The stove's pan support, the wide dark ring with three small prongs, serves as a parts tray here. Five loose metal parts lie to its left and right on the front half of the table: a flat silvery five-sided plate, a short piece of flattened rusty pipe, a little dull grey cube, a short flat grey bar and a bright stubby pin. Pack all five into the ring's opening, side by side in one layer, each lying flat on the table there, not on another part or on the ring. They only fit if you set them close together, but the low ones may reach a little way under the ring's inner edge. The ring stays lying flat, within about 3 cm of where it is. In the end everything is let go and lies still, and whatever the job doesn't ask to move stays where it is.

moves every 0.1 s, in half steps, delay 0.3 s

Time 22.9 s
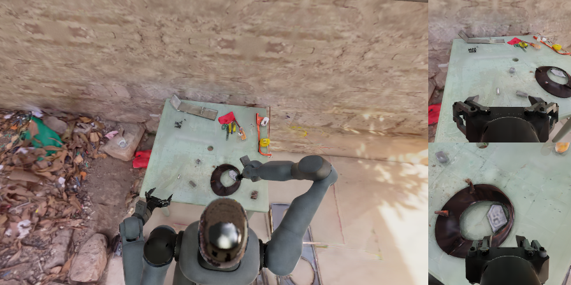C560 R549845384490597524591499540051e607704335 L437815355532556577593497464104e436783210

R531500451497532501500
R531500455500532500500e541520471
R529502455500534500500e543528470
R525504454499534502500
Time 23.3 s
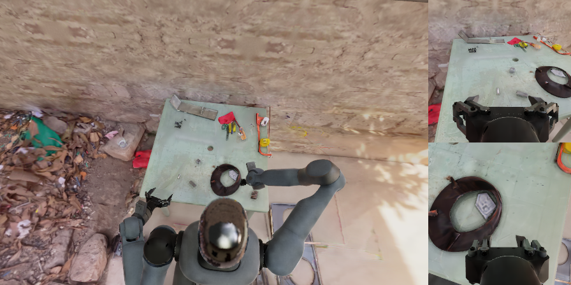C560 R557845374497597526599500512051e615705329 L437815355532556577593497464104e436783210

R511502472499518502500
R510504476497516501500
R518506476500520500500e528528479
R517508474500520500500e531534476
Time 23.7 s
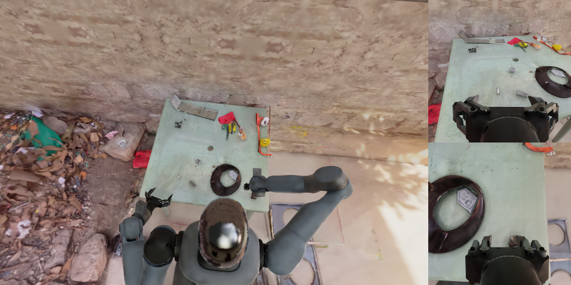C560 R563845367503597526600499492051e621709325 L437815355532556577593497464104e436783210

R506506481499512502500
R501506490499508502500
R505508491499512502500
R506508489500512500500e514526488
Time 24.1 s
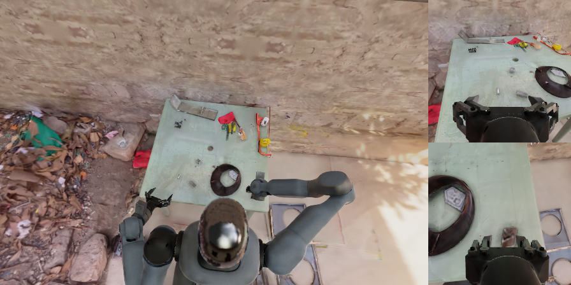C560 R566847362506597525598499479051e626714321 L437815355532556577593497464104e436783210

R505506491500508500500e515528486
R501508492499508502500
R504508495500508500500
R506508494500508500500
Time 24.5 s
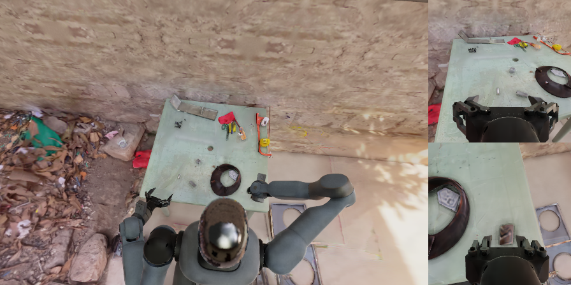C560 R568848360508597525596499472051e627717320 L437815355532556577593497464104e436783210

R503504497500506500500e512520489
Re510516489
hold
hold
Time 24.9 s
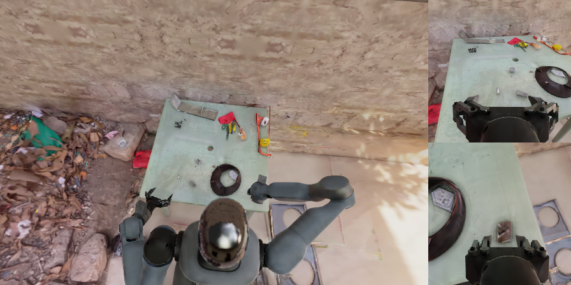C560 R569850359510597524594499466051e628719319 L437815355532556577593497464104e436783210

hold
R503514505
R506526508
R506528508
R506522508e503524497
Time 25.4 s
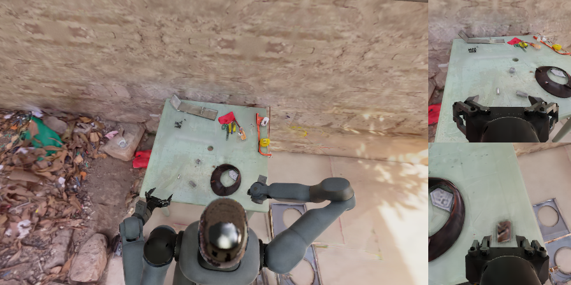C560 R569850359509597524594500466051e629722318 L437815355532556577593497464104e436783210

R504518508e506524494
R504514506
R504512506
R502512507
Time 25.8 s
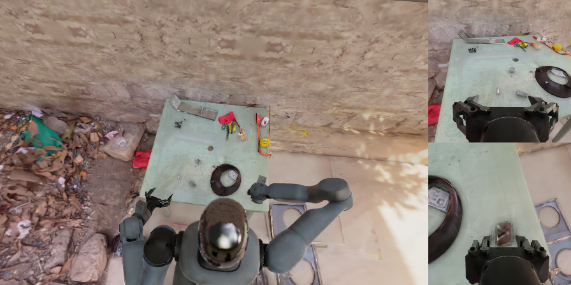C560 R569855360509597524594499466051e629725319 L437815355532556577593497464104e436783210

R500512506
R503512505
R501506504e504510495
Re504508495
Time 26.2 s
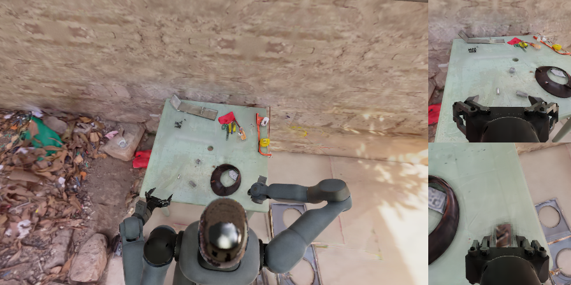C560 R570858361509597524594499466051e629727319 L437815355532556577593497464104e436783210

hold
hold
hold
R502500501500500500460
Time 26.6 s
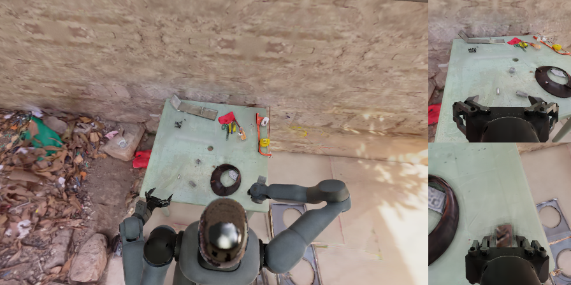C560 R570858361509597524594499466051e629729318 L437815355532556577593497464104e436783210

R502500501500500500460
R502500501500500500461
R499500502500500500468
R499500502500500500468
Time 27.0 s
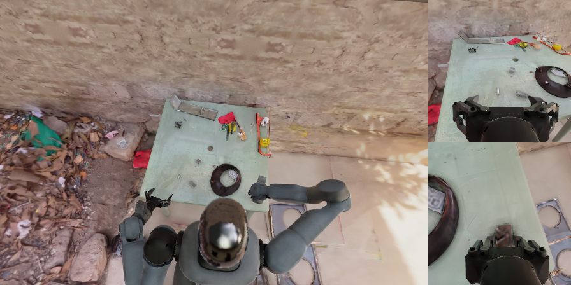C560 R570858361509597524594499466037e629729318 L437815355532556577593497464104e436783210

R500500500500500500468
R498478499
R498456499
R482444511501484503490
R467444517501466503490e509478486
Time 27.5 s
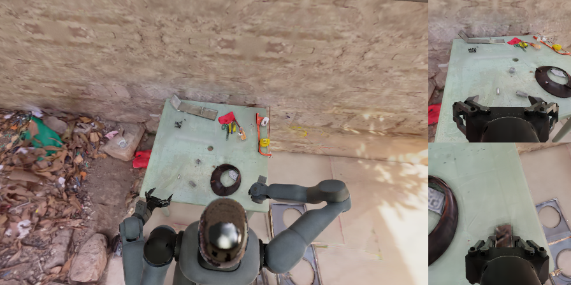C560 R571857361510597523594499466033e630727318 L437815355532556577593497464104e436783210

R453456527502462501490e497488503
R445470533500464500490
R440484537500462500490
R442490542502462501490
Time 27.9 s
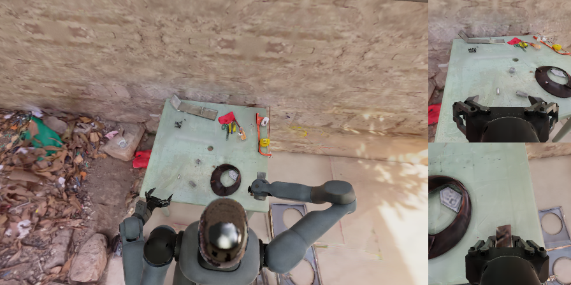C560 R566848364505597525598500481033e631723316 L437815355532556577593497464104e436783210

R441496540502462501490
R442496542502464501490e471510533
R443500540502464501490e469512532
R442502538500464500490
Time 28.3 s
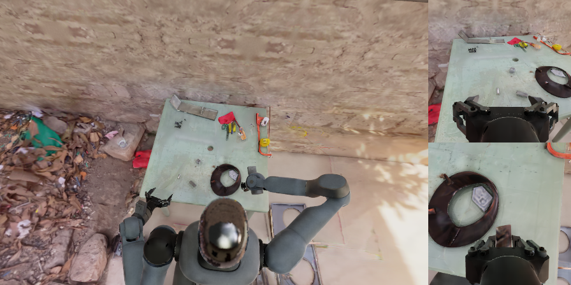C560 R552845371496597525599500514033e624722324 L437815355532556577593497464104e436783210

R465502522501480498490
R473504525502484501490
R467510523500476500490
R467510523500478500490e460484531
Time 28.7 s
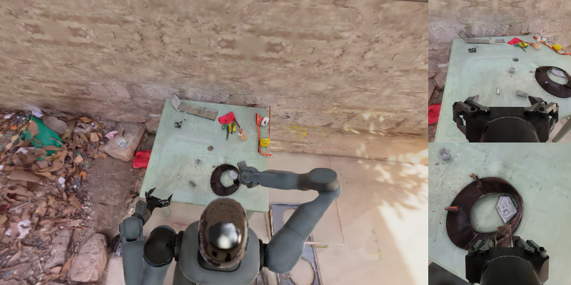C560 R542845378491597524593500536033e618722330 L437815355532556577593497464104e436783210

R481506515500488500490e467476523
R491508514503490499490
R490514511503488499490
R489516507500490500490e471486518
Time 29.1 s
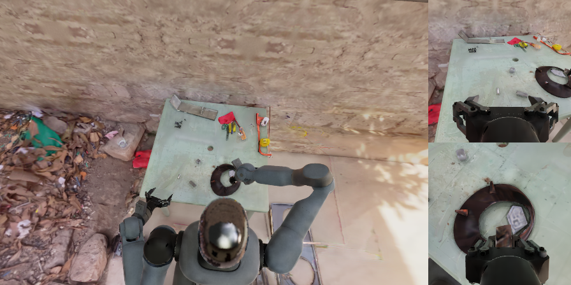C560 R536847381487597522588501548033e613721334 L437815355532556577593497464104e436783210

R490514505498492499490e469478519
R495508509501492498490
R493506508501492498490
R494508504500492500490
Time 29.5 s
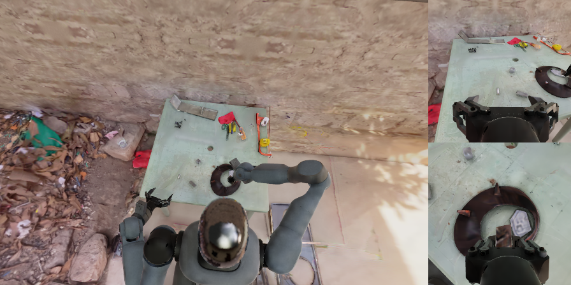C560 R533849383485597521583501555033e608719337 L437815355532556577593497464104e436783210

R492510504500492500490e472482514
R497510503e468476515
R498502506
hold
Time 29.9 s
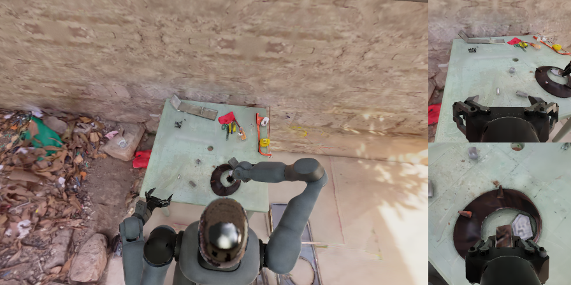C560 R532851384484597520580501560033e604717339 L437815355532556577593497464104e436783210

hold
hold
hold
R500508500
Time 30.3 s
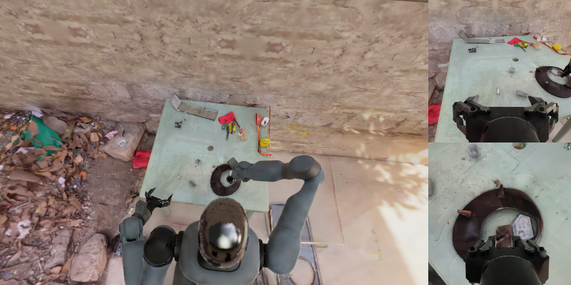C560 R532851385485597520580500561033e601716341 L437815355532556577593497464104e436783210

R500518500500502500490
R501522498
R500520500
R501518503e483498507
R502516501e483496507
R502508501
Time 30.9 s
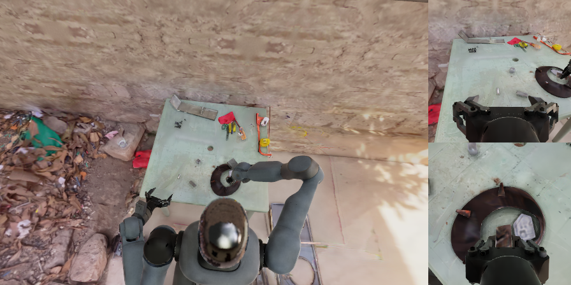C560 R531854385485597520580500560033e600717342 L437815355532556577593497464104e436783210

R504506499
R507508498
R510510495
R509506499
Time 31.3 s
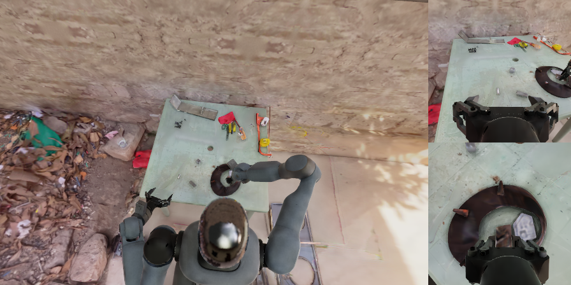C560 R532857385485597521580500560033e598717343 L437815355532556577593497464104e436783210

R503504497
hold
Re495494503
Re495494503
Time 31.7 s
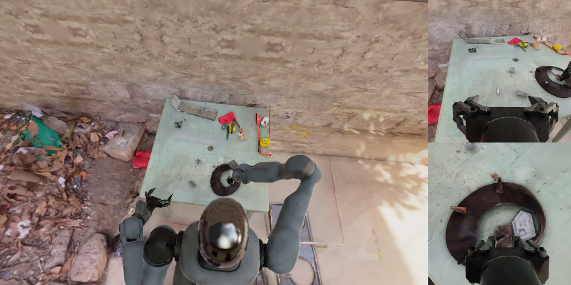C560 R533858384485597521580500560033e599718343 L437815355532556577593497464104e436783210

hold
hold
hold
R500500500500500500514 L515504524494504504460
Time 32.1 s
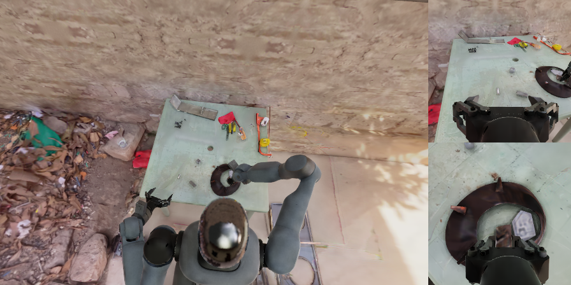C560 R533858384485597521580500560033e598717343 L437815355532556577593497464104e434784212

R500500500500500500506 L533510548489508509460
L542502560491510510460e277418565
R500492500 L542512553487510508469e252374599
R500482500 L542528547481512513481e286378641
R500478500 L536526545483512513491
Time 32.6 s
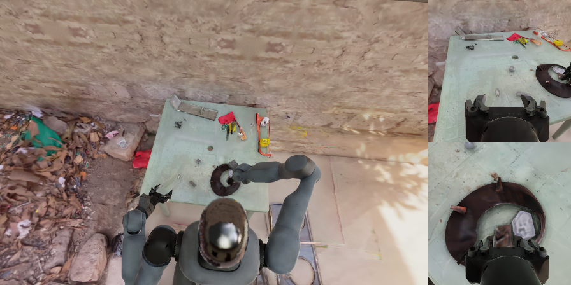C560 R533858384485597521580500560039e598717343 L441815364532560573592499461063e416779222

R500470500 L533520548486510510500
R500462500 L533520555488510511500
R499460502 L531520554488510511500e445434657
R513450498 L526520555488508511500e467440649
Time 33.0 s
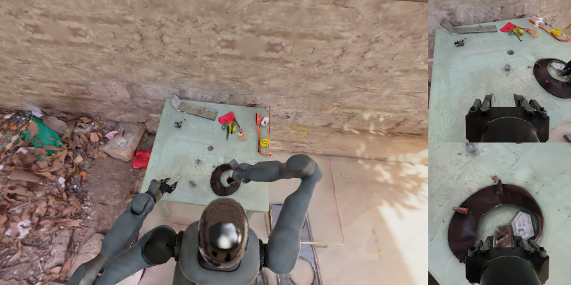C560 R533854384485597520580500560039e599714342 L450820374532571563589499455045e381760249

R527440494e523442474 L523520558490508511500
R532434491e523436468 L525518560490508511500
R520460492 L514508542493504508500e501470587
R531474489 L512512546493504510500e509462595
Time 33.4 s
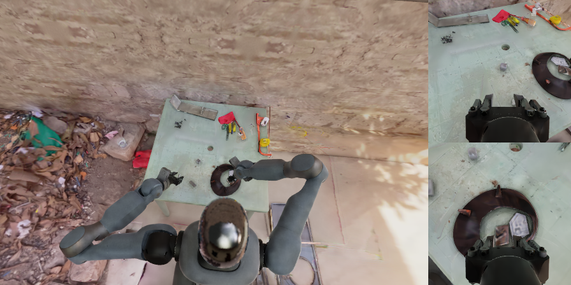C560 R535844384485597521580500560039e602707339 L457825384531579553586501449045e372750278

R552472483 L520518555491508510500
R566464485e535456457 L528522562488508511500e530448627
R537476489e511462474 L516512549493506508500e525456592
R542486488 L512514554494506511500e532458590
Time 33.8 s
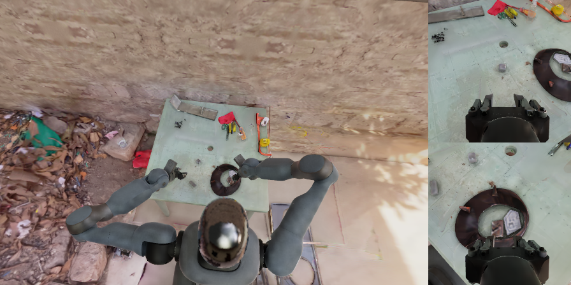C560 R543836382485597521580500560039e607698333 L462829391530584546583501445045e374744297

R559488481 L518524554490506511500
R572488479 L526528555488508511500
R542492486e512476476 L509518538494504506500
R544498487e507478479 L507520538494504506500
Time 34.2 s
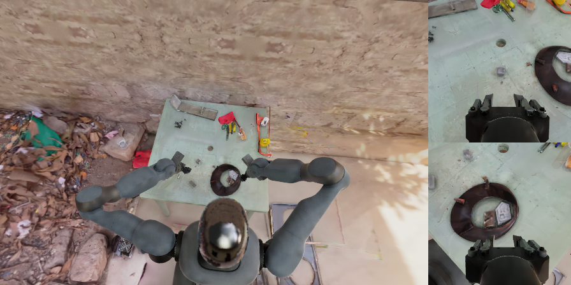C560 R553832379485597521580500560039e612692326 L468833400527589538580501440045e380737316

R559498486 L517534539489506509500e560466576
R569500482 L524532548491506510500
R544500487 L507522538496502507500
R535500490 L504524527494502506500e545476542
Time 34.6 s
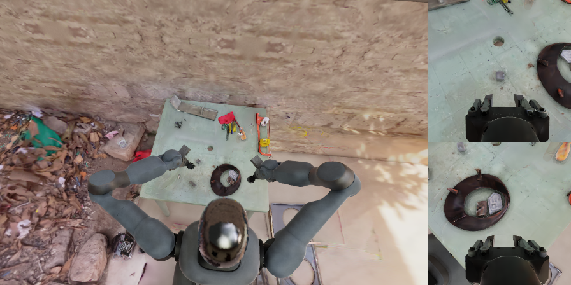C560 R565831376485597521580500560039e617689320 L473839406524592530577500436045e390732331

R535498490e503484484 L508524521492504506500e551472544
R535500490e500482487 L508516528496504505500
R530500493 L501516523496502505500
R521500494 L502516513e538480527
